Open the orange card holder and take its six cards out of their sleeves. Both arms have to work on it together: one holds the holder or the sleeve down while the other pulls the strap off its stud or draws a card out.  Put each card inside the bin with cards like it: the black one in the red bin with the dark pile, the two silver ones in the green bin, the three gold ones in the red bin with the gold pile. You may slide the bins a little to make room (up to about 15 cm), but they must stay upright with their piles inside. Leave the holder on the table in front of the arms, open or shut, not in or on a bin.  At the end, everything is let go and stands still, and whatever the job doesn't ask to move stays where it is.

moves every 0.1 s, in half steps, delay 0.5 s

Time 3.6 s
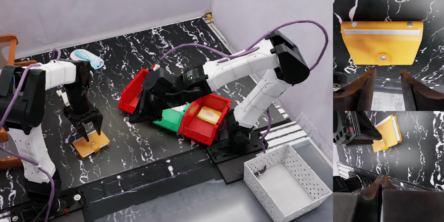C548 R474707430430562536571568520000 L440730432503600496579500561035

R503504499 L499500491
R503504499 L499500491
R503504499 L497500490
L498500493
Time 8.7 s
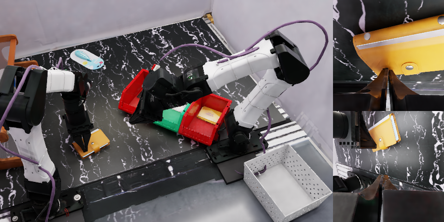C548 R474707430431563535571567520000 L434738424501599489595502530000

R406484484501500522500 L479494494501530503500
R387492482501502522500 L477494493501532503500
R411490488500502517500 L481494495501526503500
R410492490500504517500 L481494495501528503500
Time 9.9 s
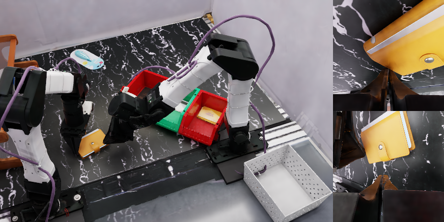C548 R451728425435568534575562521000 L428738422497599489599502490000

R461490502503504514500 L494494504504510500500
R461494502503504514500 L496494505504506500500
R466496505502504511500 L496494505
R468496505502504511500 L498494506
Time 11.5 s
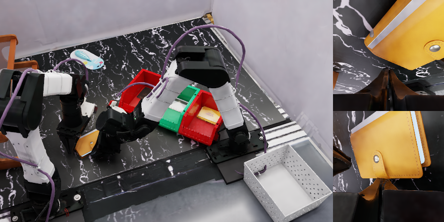C548 R441740423432566533573565521000 L425737421495599491596502471000

R490490505
R492492504
R495494502
R497494501
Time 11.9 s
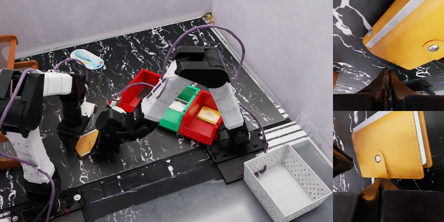C548 R440740423431565534572566521000 L425737421495599491596502471000

hold
hold
hold
R515490488 L499500502500500500540
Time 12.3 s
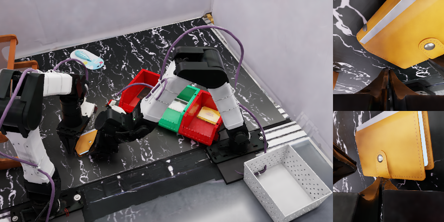C548 R439739425431563536572567520000 L425737421495599491596502471000

R529480479 L499500502500500500540
R553462479 L499482502500486500537
R574446479 L502464501501470498507
R588432499 L505454504501462498500
R591432515 L509448505503458499500
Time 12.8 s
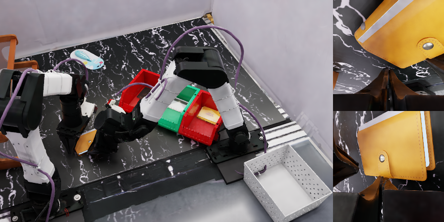C548 R438738425431563536571567520000 L425737421495599491596502471007

R585450523498502493500 L513456500501462498500
R591464525500500489500 L518466498497460497500
R594470529500500487500 L523474502495460496500
R594478529500500487500 L526476505497462497500
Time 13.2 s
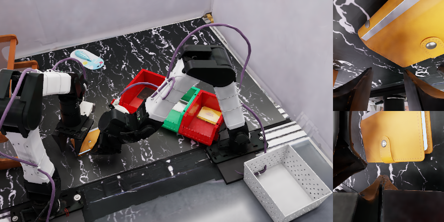C548 R444731421429561535570569521000 L424735422495600491598503479044

R595474527499498487500 L532482512498460495500
R593474524499496487500 L534488511496460494500
R592482523499496485500 L536492511496462494500
R572502512500494483500 L541494515494456493500
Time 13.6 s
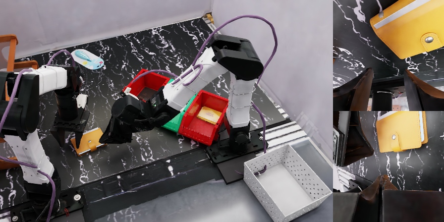C548 R453720424428559536568571520000 L425730423496600493600504496044

R553524501498492482500 L546494519494452493500
R538542495497492480500 L552496521496450494500
R532542495496492482500 L551498519496452494500
R528538493497494484500 L544500514496460494500
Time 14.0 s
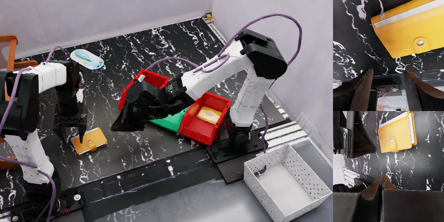C548 R463709428427557538566572519000 L428728426498600495599503514044

R526534495497494486500 L534506511496470494500
R522528493498494489500 L526512510498478495500
R515518495498496493500 L524516509498486495500
R505504498 L523520507498488495500
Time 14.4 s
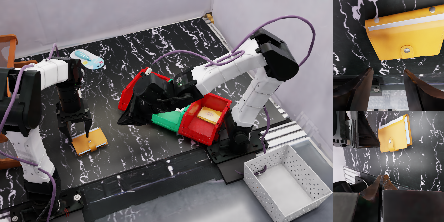C548 R466708429428558538568571520000 L432728429499600495594502535044

R500496500 L520526503497490497500
R497492501 L520526499495492496500
R497492501 L517522494495494496500
R497494501 L515518493495498496500
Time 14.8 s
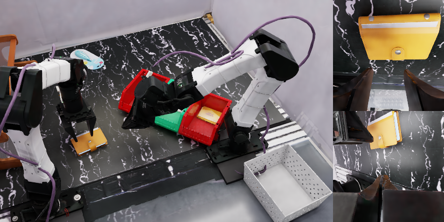C548 R469712429431563536572567520000 L434729430501600494589502545044

R497496501 L516514491495498496500
L516512491495500496500
L514510490493500495500
L514510490493500497500
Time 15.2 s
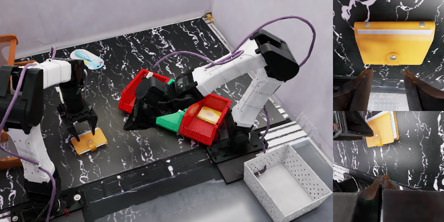C548 R470713428431564535572566521000 L435731432501600496587501550044

L512510490493500497500
L510508491
L504502495
hold
